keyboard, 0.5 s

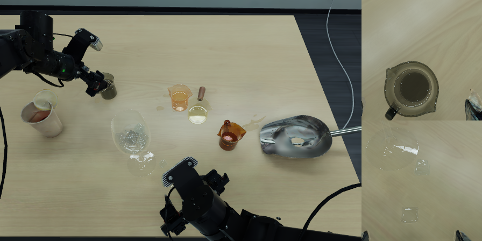R 0 559 163, -45 66 60, 79 -1 61, 69. L -234 501 454, 39 80 45, 77 -1 -64, 88. Camera 600, 0 85 53, 100 0 0

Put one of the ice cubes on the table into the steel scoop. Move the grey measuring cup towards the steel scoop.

R> a12 f29 w16 x29 L> d10 f38 w13
